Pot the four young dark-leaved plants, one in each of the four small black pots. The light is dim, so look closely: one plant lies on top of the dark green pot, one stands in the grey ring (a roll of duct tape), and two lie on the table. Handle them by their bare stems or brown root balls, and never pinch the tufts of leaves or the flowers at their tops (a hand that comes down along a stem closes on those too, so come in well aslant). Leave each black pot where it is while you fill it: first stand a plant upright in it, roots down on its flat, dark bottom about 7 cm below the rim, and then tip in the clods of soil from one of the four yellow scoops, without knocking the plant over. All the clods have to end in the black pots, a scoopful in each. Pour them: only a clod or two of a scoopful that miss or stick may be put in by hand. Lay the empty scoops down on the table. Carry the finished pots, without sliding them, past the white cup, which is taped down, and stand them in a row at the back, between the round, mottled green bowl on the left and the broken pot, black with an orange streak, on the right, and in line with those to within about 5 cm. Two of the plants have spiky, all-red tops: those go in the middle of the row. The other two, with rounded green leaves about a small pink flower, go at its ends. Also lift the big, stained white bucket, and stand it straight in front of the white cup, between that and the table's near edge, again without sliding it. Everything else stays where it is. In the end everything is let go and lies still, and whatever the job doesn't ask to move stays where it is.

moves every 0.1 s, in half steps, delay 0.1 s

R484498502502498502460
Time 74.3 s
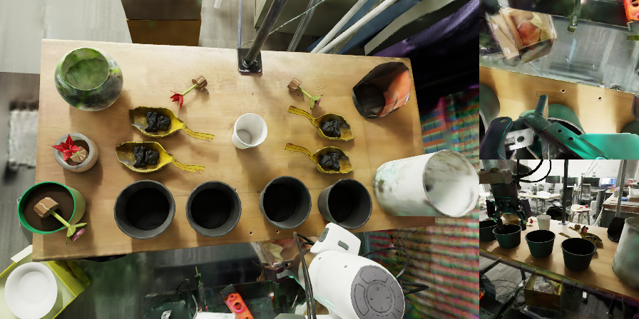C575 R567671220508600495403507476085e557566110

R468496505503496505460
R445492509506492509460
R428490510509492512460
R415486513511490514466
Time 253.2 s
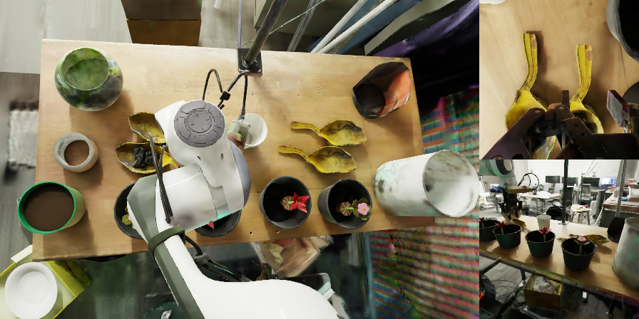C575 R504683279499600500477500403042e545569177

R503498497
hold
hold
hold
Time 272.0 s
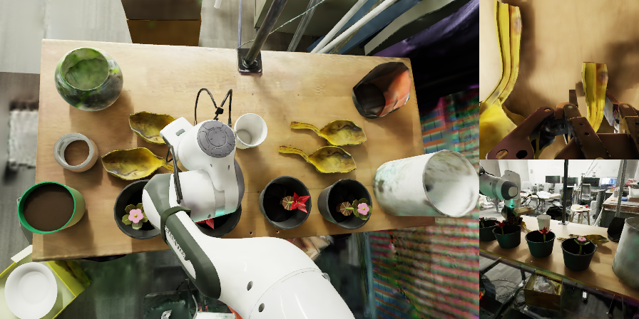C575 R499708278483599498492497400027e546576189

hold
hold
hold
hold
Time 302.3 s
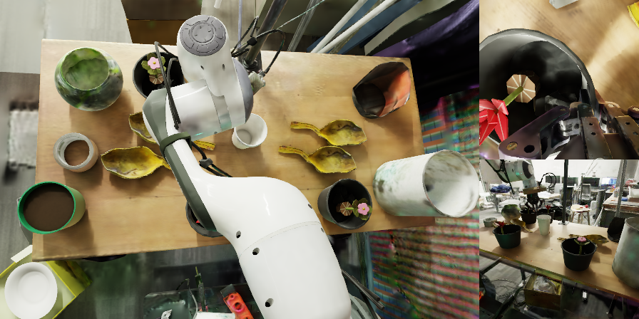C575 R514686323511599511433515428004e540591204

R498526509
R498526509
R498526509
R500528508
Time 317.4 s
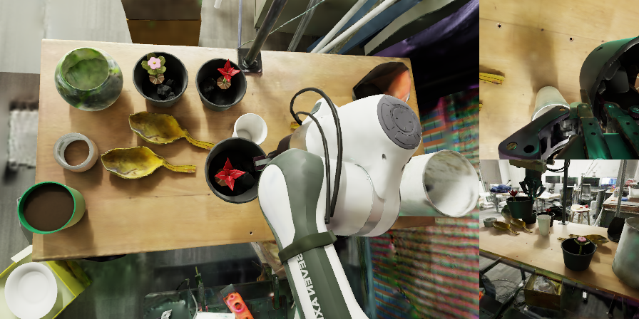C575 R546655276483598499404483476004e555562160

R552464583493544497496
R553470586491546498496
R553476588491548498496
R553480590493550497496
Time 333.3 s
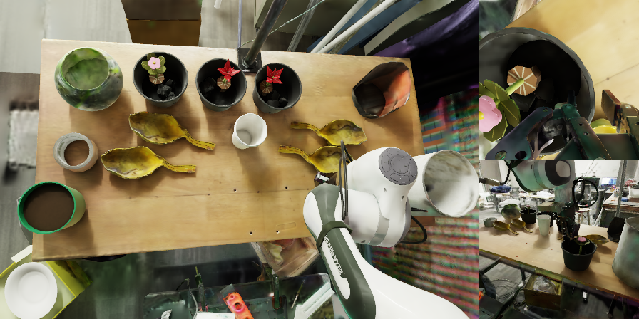C575 R603693263515599492412517545030e562566171

hold
hold
hold
hold
R500502500500500500470
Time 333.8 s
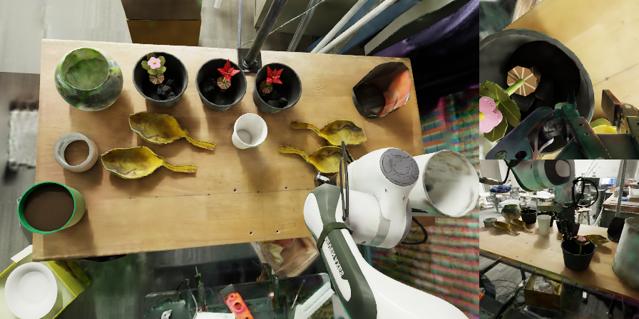C575 R603692263515599493412516545030e562566170

R500502500500500500470
R500502500500500500473
R500500500500500500483
R500500500500500500493
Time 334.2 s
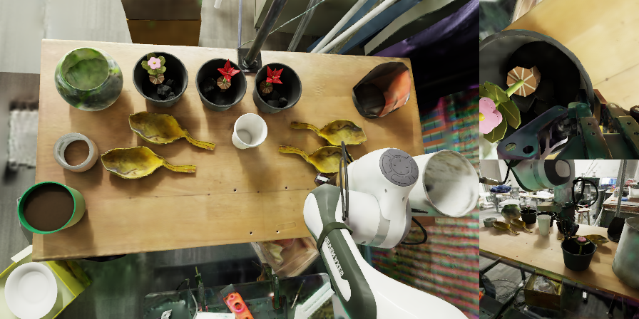C575 R603692262515599493412516545006e562566170

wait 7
R498486500
R498472500
R498444500
R500418500
R502394500498492500496
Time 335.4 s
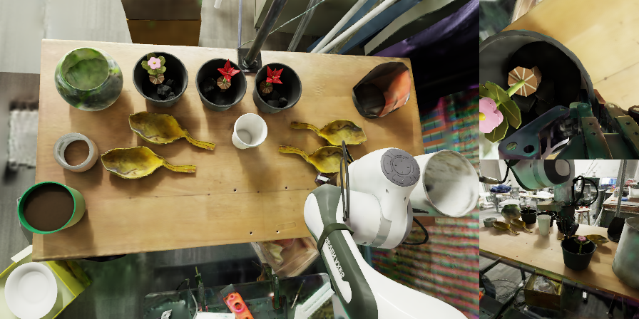C575 R603691263514599493412516545005e562565169

R504380501500486500496
R503392524500472498496
R500410547500462498496
R498436570498456498496
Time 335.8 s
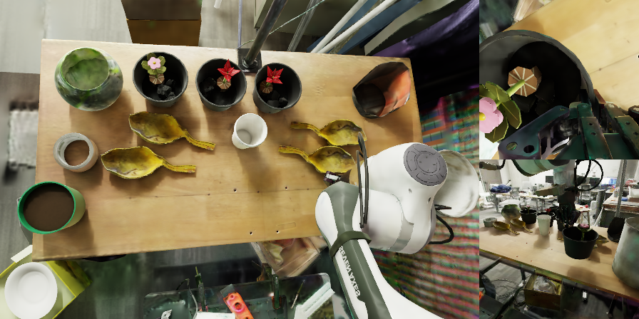C575 R602677264514599495408515537005e562563163

R497458587497454497496
R498474599495454497496
R502484606495454497496
R503490610495454497496
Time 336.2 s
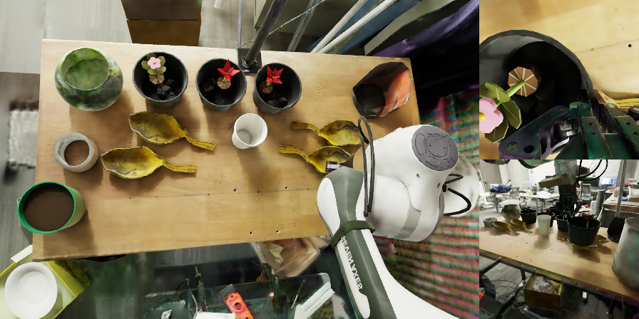C575 R600671274515599500402515513005e561564166

R503492612495456497496
R503490614495456497496
R503490614497456497496
R505490614497456497496
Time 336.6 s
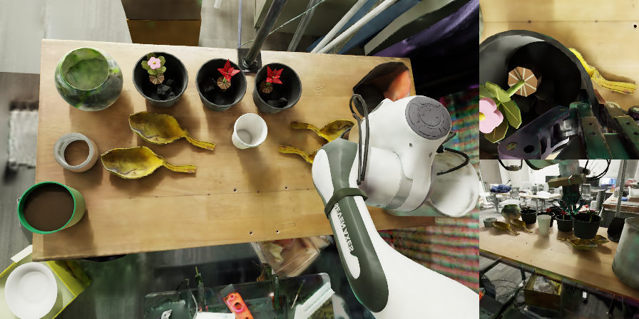C575 R599671288515599503402515489005e561568176

R507490613497456497496
R507490613497456497496
R507492613497456497496
R505494614498456498496
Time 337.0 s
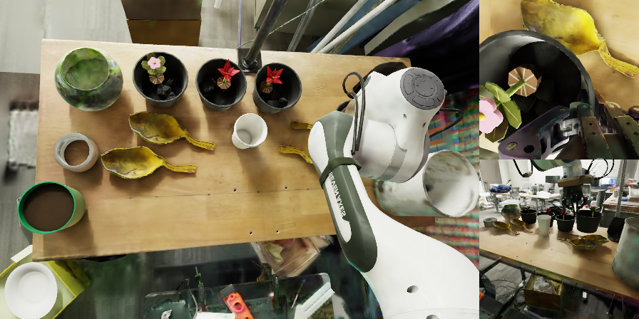C575 R597671302514599507407516467005e561573185

R505496614498454498496
R506500616498452498496
R506502616498452498496
R505520595500454498496
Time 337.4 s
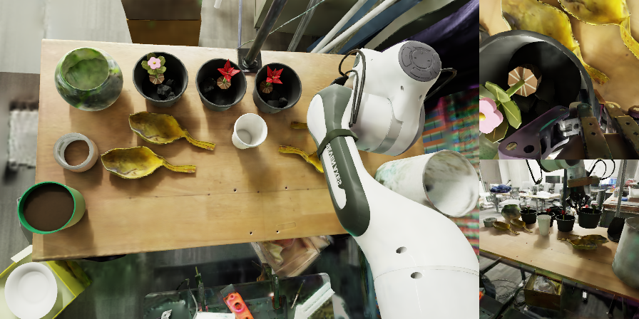C575 R596672316512599509418516445005e563580195

R507536576500458498496
R509548549500470498496
R510550535500480498496
R511548528503490497496
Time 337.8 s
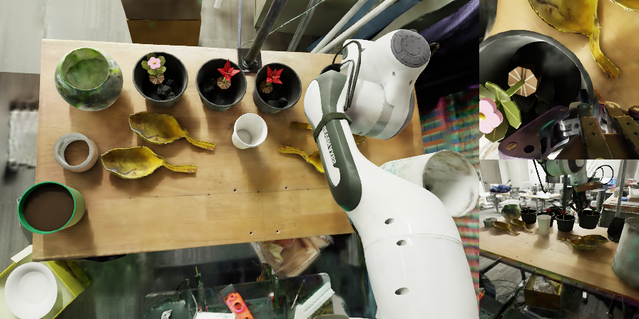C575 R596679324510599510431514429005e565588202

R508542527503496497496
R507526523
R507522521
R506518519
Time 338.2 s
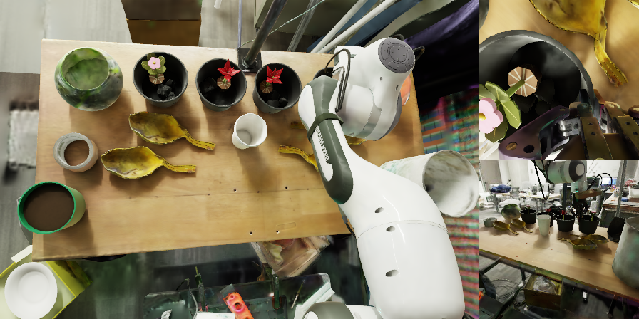C575 R596686325510599509433514427005e566591204

R508516519
R508512517
R508510517
R507510515
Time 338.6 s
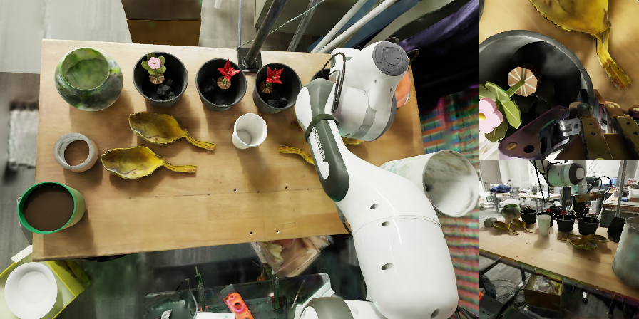C575 R596690325510599510433514427005e566592205

R507510515
R506512515
R505512513
R505512511
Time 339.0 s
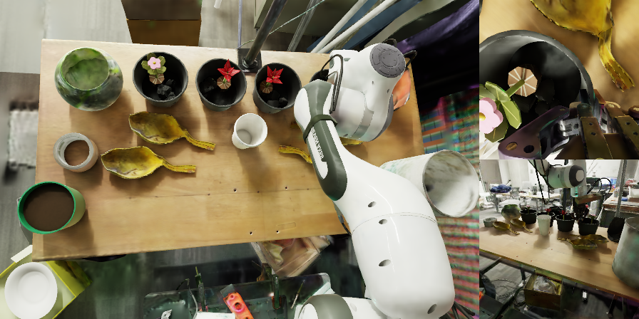C575 R596691326510599510433514427005e566593206

R507510511
R506510509
R506510509
R506510509
R506510509
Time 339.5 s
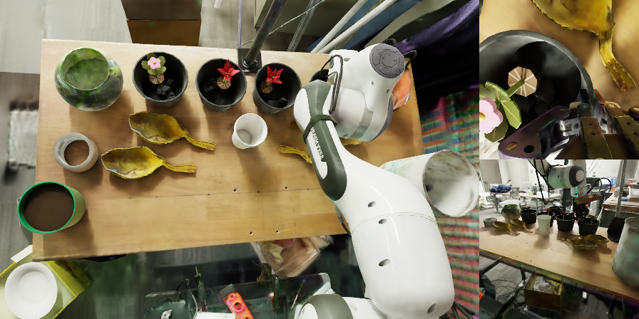C575 R596692326510599511433514427005e566593206

R506510509
R505508505
R505508503
R505508503
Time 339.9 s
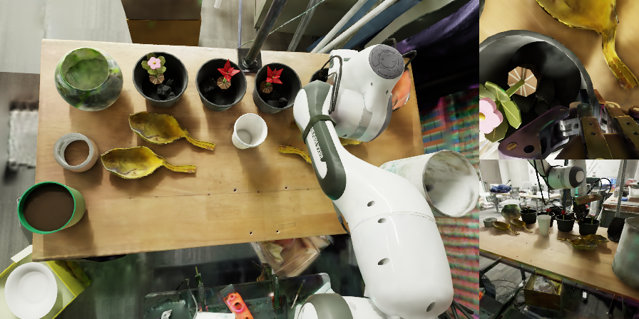C575 R596692327510599512433515427005e566594206

R505508503
R504506501
R504506501
R502506502500500498522
R502506502500500498522
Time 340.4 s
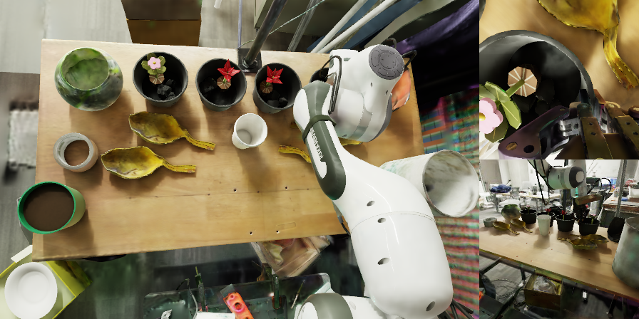C575 R596692327510599512433516427006e566594206

R502506502500500498520
R502498502500500498511
R500488502
R500484502
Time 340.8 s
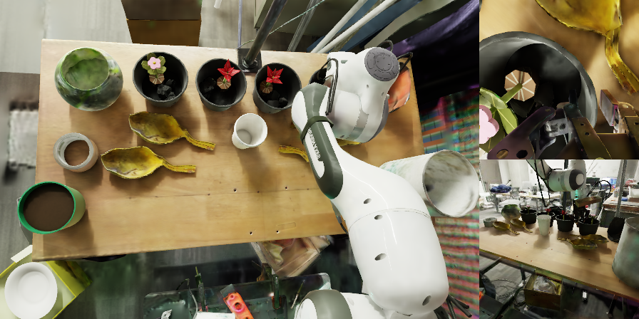C575 R597695327511599511434516427027e567595207

R500486500
R499492496
R499496494
R496496493
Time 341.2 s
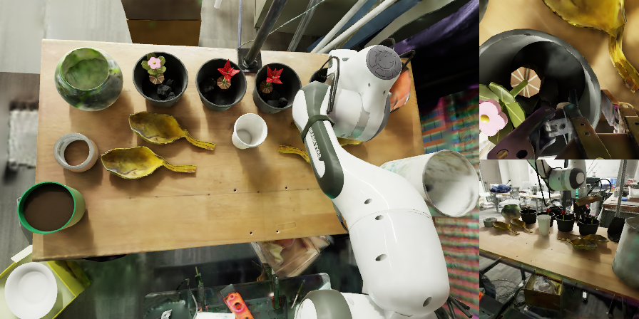C575 R597693328511599512434517427027e567595207

R496498493
R496498493
R496482491
R493466489
R493440487500502502500
R492420483
R508416473498514502500
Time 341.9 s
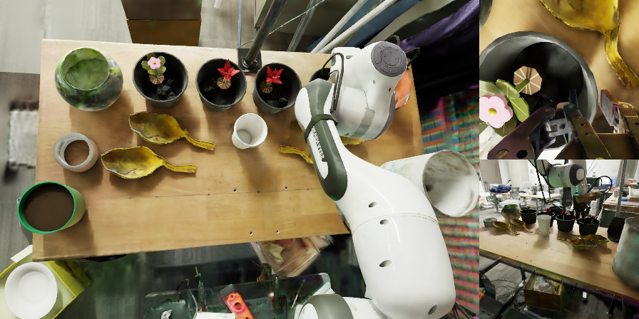C575 R597688327511599512433517427027e566593205

R524422462499524504500
R547438454499538504500
R564454448499546506500
R571466443500550508500
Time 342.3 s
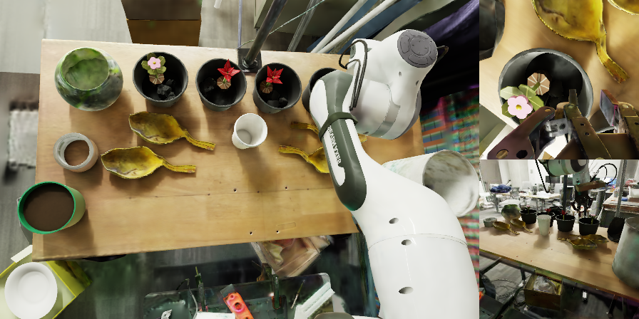C575 R601675323512599510424516437027e567587201

R569472443500552510500
R565472442500552510500
R563470443500554510500
R561468445502554510500
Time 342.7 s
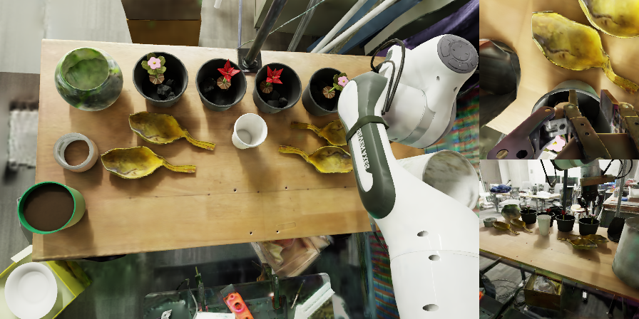C575 R613670316513599506410514459027e569585198

R559468445503552512500
R560468447503552512500
R560468447503552512500
R562466449502554510500
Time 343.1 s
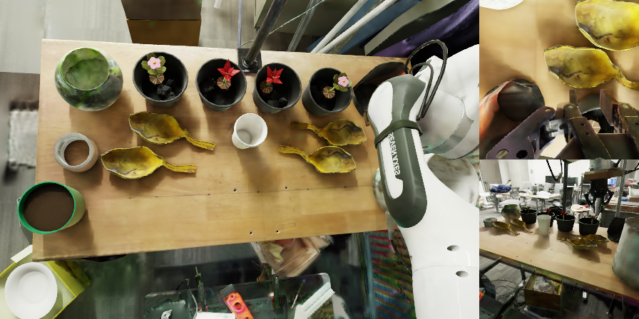C575 R624664308511599503402512485027e571582195

R561466451502554510500
R562464455502552510500
R562464459502552510500
R565464461504552509500
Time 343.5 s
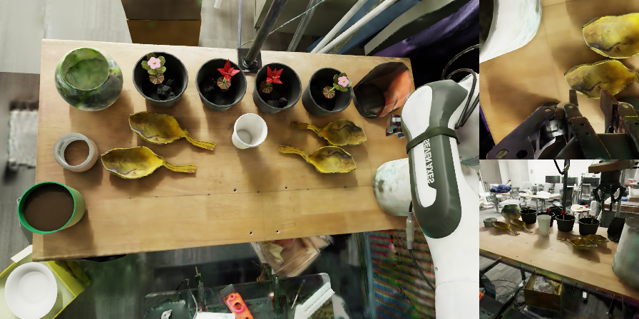C575 R635659299509600500401509512027e573580192

R565464463504552509500
R566464464504552509500
R562464467504550509500
R545474482504538509500
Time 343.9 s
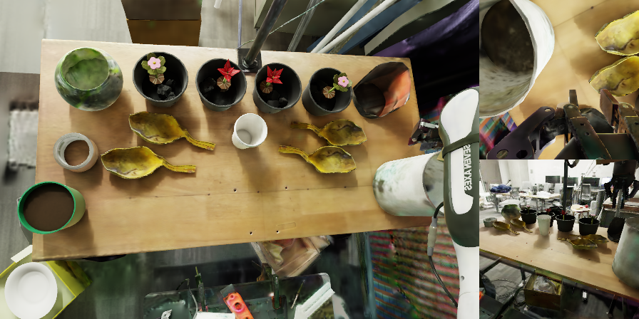C575 R646653291506600499408506539027e576580191

R538480487504532507500
R532486495502528508500
R530490497501526506500
R531492501503522505500
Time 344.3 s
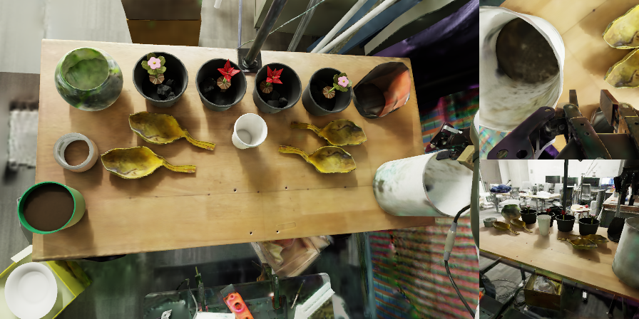C575 R652648286504600498416504555027e579580189

R526498506503516503500
R522500507503512503500
R519502510503510503500
R519502510503510503500
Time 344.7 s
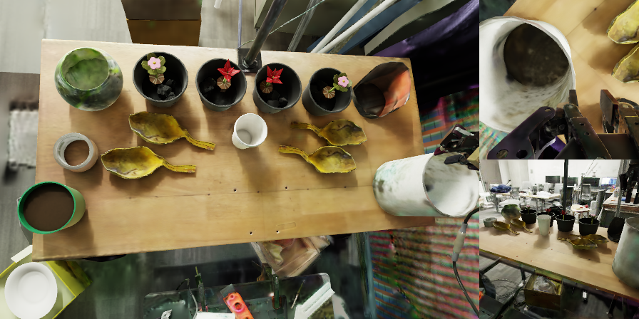C575 R656646284503600498421503562027e580581189

R518502508503510503500
R520500508503512503500
R516502509503510503500
R513504511503506503500
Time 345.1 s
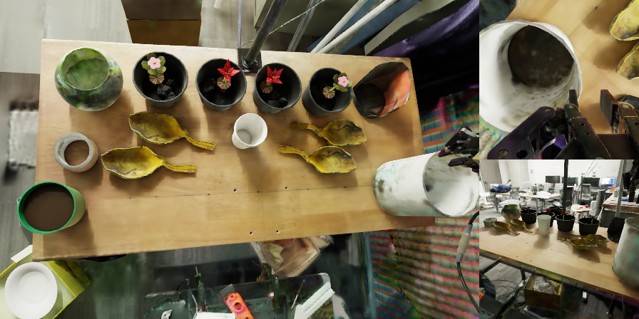C575 R658645282502600498425503566027e581581190

R507506515
R506508517
R504508518
R504508518
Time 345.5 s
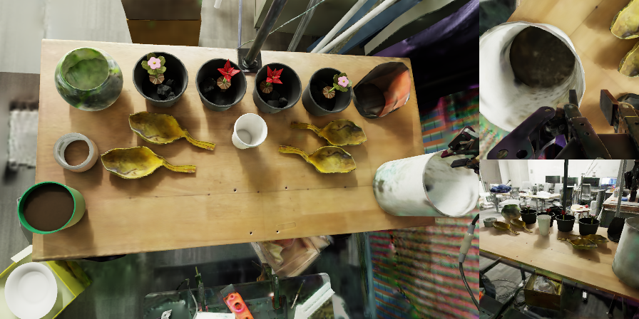C575 R658645282502600498426503567027e582582190

R506508515
R504506509
R503502505
hold
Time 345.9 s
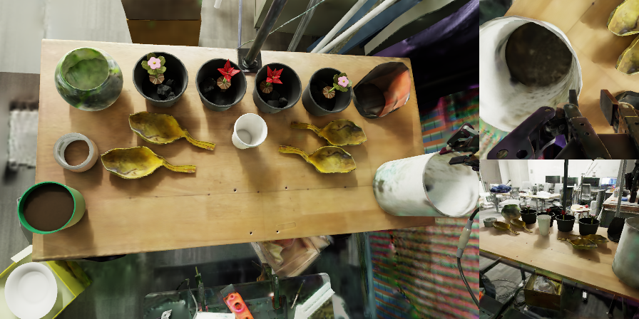C575 R659646284501600499427501568027e582583191

hold
R500496498
hold
hold
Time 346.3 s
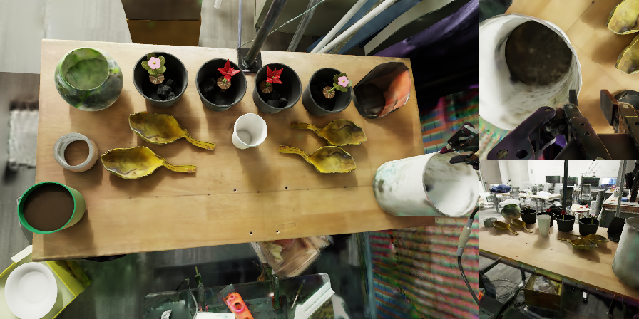C575 R659646284501600499427501568027e583584192

hold
hold
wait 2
R500514498500500500507
R500526498500500500507
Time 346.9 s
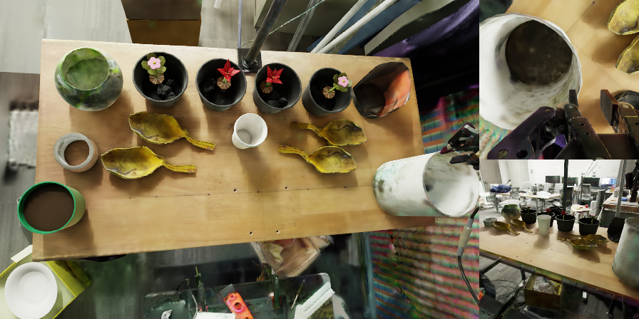C575 R659646284501600499426501567028e583584192

R500548498500500500505
R500568500
R501576504
R499576504
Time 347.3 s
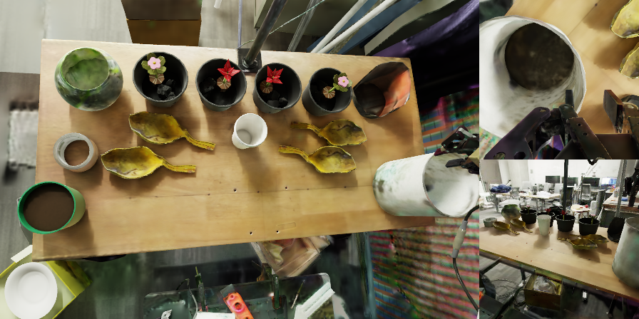C575 R659651283500600498426501568034e583584192

R497558507
R495546507
R494536508
R494532508
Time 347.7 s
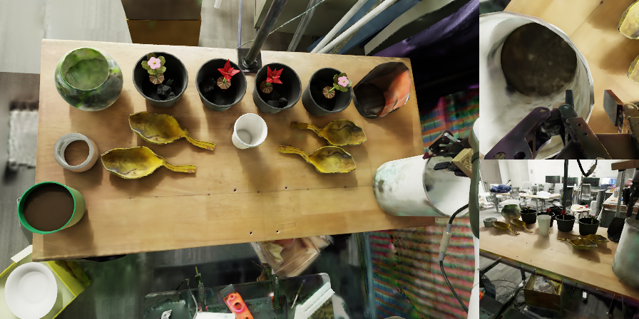C575 R660660283500600497426502568034e583584193

R494528508
R494526508
R494524510
R494524510
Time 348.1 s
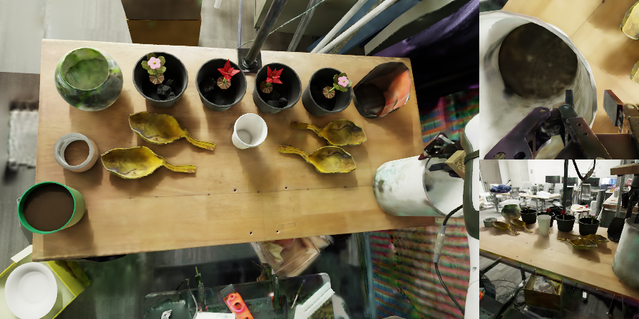C575 R660663282500600497426502568034e582584193

R496526509
R496524509
R496518509
R494514512
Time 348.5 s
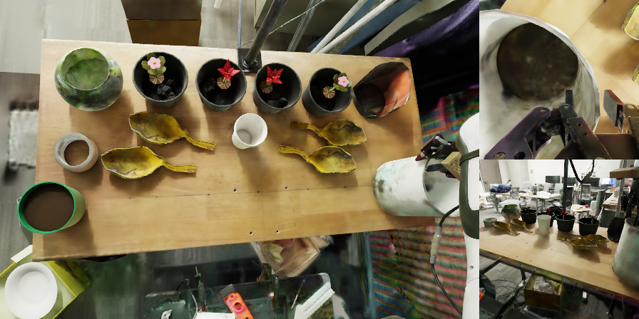C575 R660666282500600497426502568034e582585193

R494508512
R494508512
R494508512
R494508512
R494506508
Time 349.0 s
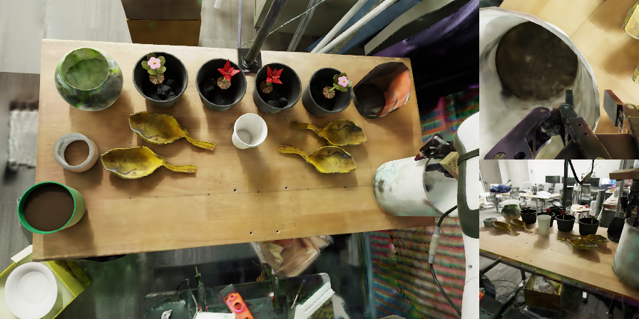C575 R660666283500600498426502568034e582585193

R495504503
hold
R499496496
R499494496
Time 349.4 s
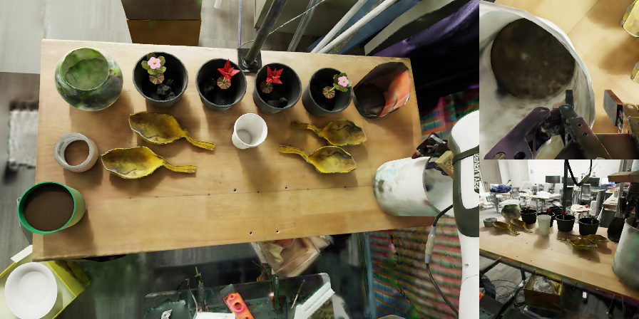C575 R659668284501600499426501567034e582585193

R499494496
R499494496
R499496496
hold
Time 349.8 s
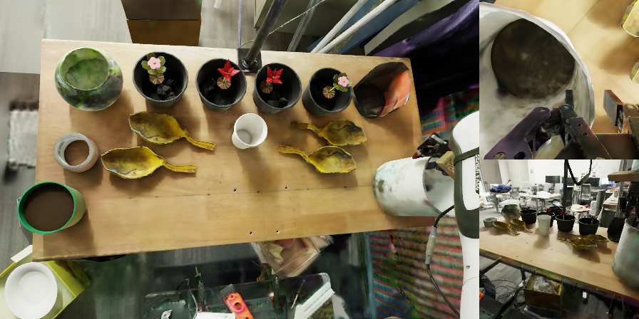C575 R659667284501600500426501567034e582584193

hold
hold
hold
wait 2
R502500500498500500466
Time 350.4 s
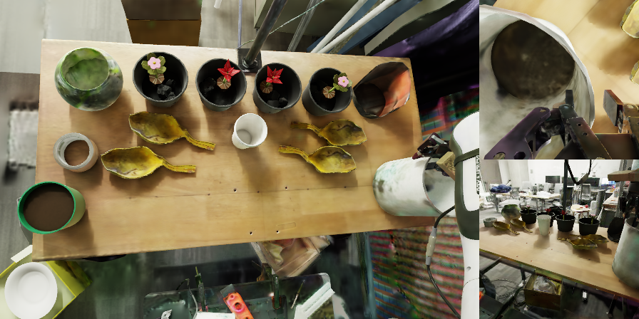C575 R659667284501600500426501567034e582584192

R502500500498500500466
R502500500498500500470
R502500500498502500480
R502500500500502500490
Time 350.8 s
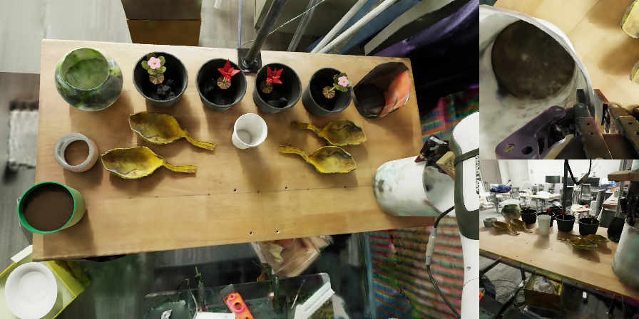C575 R659667284501600499426501567008e582584192

hold
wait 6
R502484500
R500468500
R496440501
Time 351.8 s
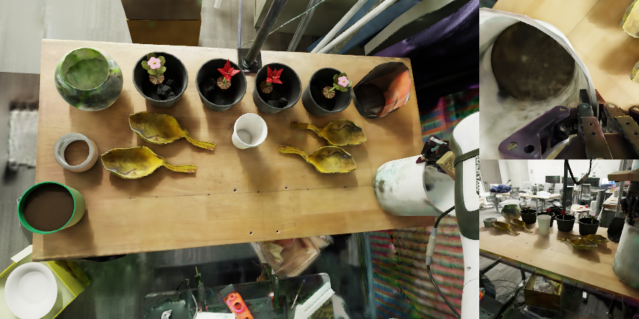C575 R659667284501600499427501568004e582584192

R490414500
R465412500
R441418495
R420438492
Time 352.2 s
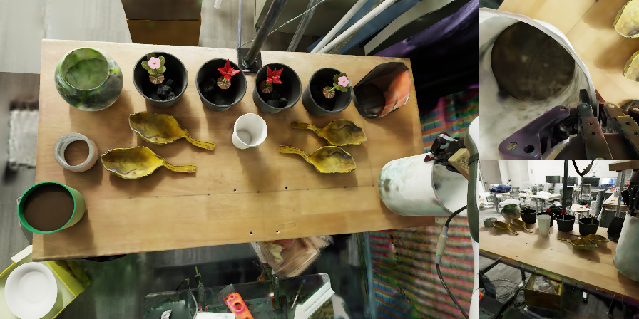C575 R658658284500600500427500568004e581582191

R403454489
R394466485
R391472480
R392472477
